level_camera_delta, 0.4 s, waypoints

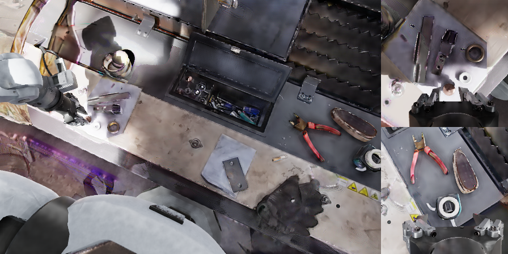R 576 647 110, -14 97 21, 82 0 57, 89. L -340 751 259, 10 99 3, 35 0 -94, 37. Camera 773, 0 96 29, 100 0 0

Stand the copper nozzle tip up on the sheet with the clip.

R500500500500500500501 L495445500500500500530
